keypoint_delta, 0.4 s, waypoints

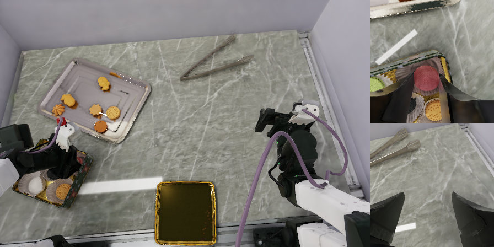R 264 672 317, 9 18 98, 99 8 -11, 83. L -357 753 196, 42 81 41, 81 -13 -57, 43. Camera 790, -2 92 39, 100 2 0

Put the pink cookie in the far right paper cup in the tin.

R500500500500500500500500500 L496504503467506521536496472
